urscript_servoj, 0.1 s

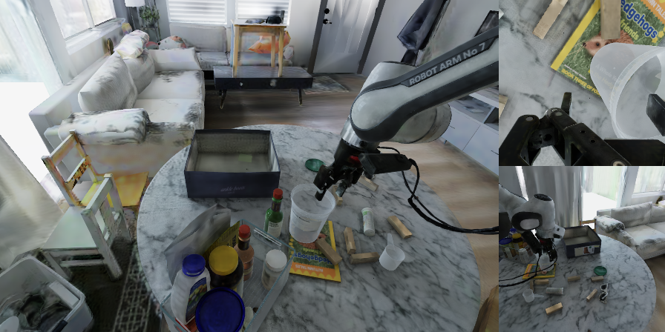R joints -4 14 -4 -124 20 139 -9, 565 -47 133, 5 20 -98, 26 94 20, 76. Camera 371 443 586, 57 -55 -61, -66 -75 5
servoj([-0.0715, 0.2492, -0.0724, -2.1713, 0.3502, 2.4319, -0.1504])
rq_move(35)

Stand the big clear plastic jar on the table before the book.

servoj([-0.0707, 0.2507, -0.0681, -2.1754, 0.3639, 2.4436, -0.1583])
rq_move(153)
